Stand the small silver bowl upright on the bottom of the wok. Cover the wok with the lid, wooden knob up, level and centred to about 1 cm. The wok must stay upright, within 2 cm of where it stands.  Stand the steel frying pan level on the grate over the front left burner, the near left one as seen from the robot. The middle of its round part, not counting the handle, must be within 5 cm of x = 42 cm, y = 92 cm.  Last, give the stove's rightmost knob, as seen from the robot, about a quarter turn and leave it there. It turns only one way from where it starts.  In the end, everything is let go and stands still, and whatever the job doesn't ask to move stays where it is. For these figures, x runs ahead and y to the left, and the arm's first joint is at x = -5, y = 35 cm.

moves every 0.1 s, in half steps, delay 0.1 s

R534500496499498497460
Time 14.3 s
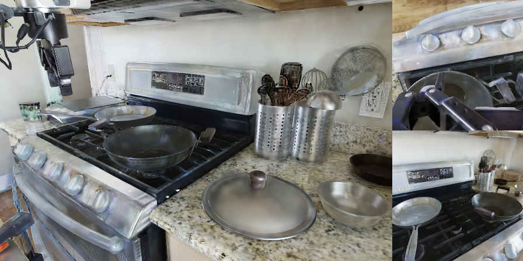C519 R423524390496599511433490574088e383431275

R566500492497494497460
R619500488494490493460
R659500487492486493465
R681498490492484493474
R689500491492482493484
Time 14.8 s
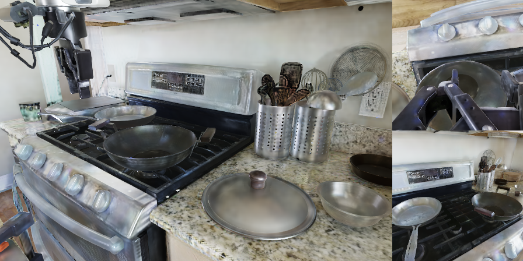C519 R438525387500600508430494571052e385429279

R691500493490482492493
R691502493490480492500
R692502496489480491500
R692502494489480491500
R694502495489480491500
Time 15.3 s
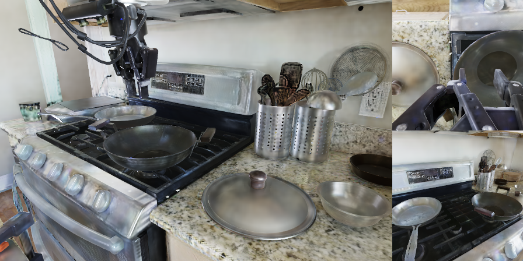C519 R471524384505600503424501564040e395423294

R696502496490480492500
R697508494490480492500
R699514493489480489500
R698526492489480489500
R698534492489480489500
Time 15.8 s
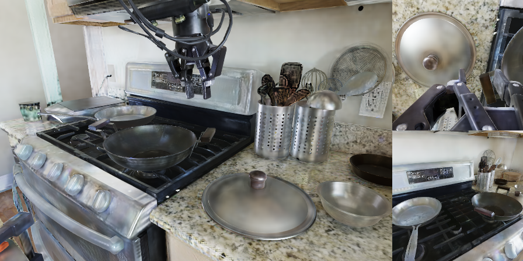C519 R505525380510599499418509556040e412421308

R695548493489480489500
R695556493489480489500
R691570491489480489500
R689578493487480488500
R682584492487480488500
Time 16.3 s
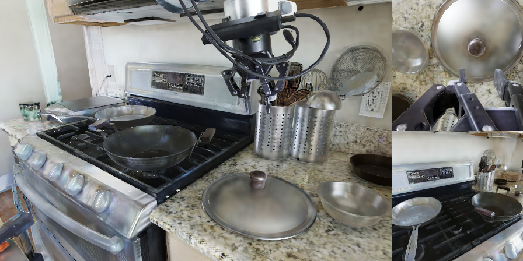C519 R537534377517598495413517547040e432425321

R677586494489480489500
R652574497491484490500
R631560497493486491500
R591534500494490493500
R558512502496492494500
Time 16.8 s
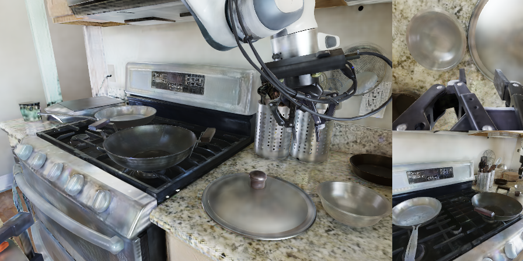C519 R562549375521597491411523538040e451436331

R535498504497494497500
R521490502497494497500
R515490500497496497500
R512494496
R508496497
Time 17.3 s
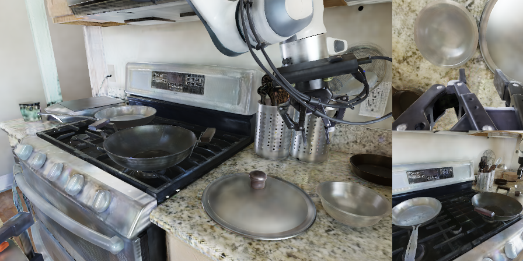C519 R567550376523597491410525536040e454439333

R506500496
R503502497
hold
hold
hold
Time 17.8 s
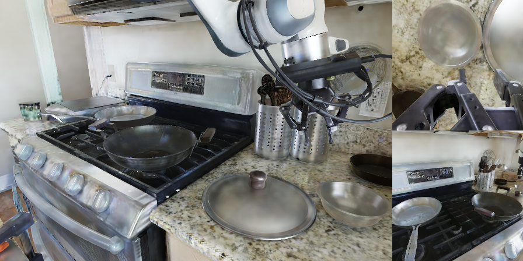C519 R568550375524597490410526535040e455440333

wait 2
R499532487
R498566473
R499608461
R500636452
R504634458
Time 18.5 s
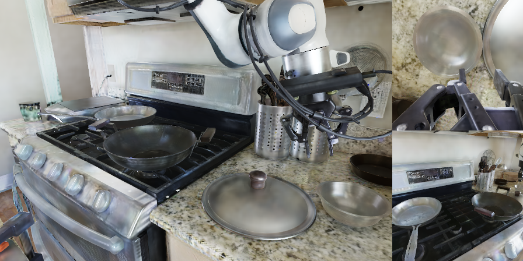C519 R568559372523597489410525535040e457442334

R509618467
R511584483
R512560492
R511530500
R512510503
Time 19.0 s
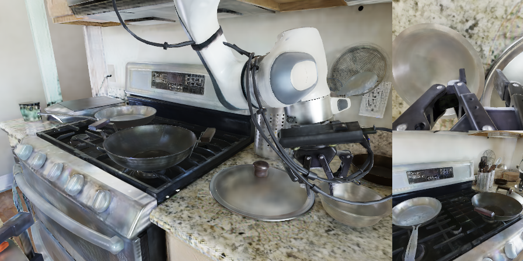C519 R568579366522597489410525535040e464450336

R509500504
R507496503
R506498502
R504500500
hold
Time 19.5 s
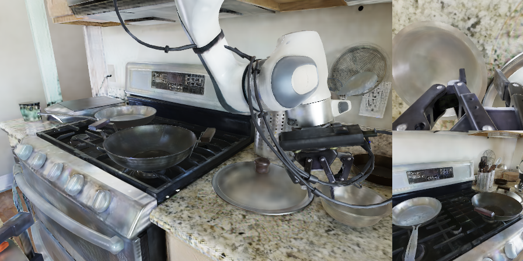C519 R569579366523597489410525535040e465451336

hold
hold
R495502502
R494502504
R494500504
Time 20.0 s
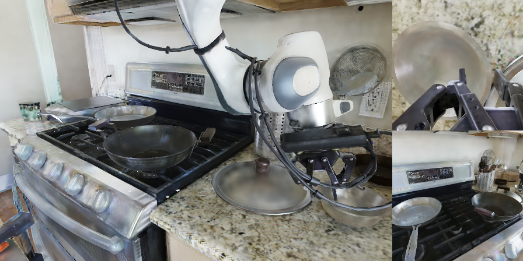C519 R570579366524597490410526535040e466451336

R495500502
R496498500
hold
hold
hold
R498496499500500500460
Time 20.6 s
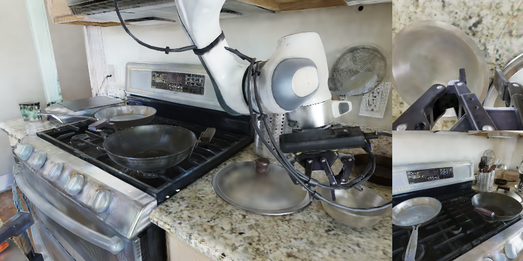C519 R570580366524597490410526535040e466451336

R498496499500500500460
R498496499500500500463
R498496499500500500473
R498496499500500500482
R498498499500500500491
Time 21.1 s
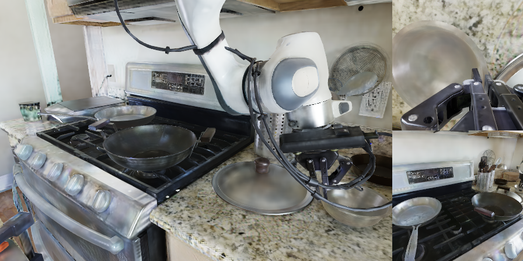C519 R570580366524597490410526535007e465451336

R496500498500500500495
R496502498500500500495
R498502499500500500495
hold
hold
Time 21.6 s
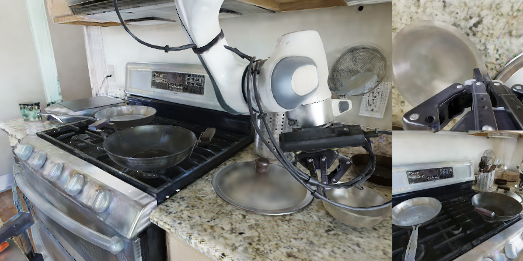C519 R570579366524597491410526535005e464450336

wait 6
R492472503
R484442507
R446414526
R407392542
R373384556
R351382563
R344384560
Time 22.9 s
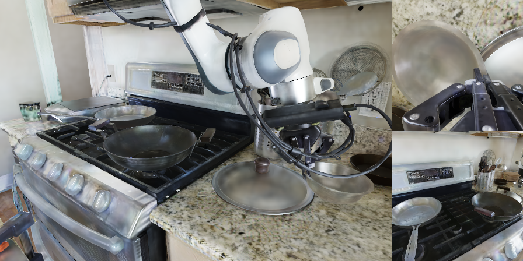C519 R559567374525597492409526534004e456441334

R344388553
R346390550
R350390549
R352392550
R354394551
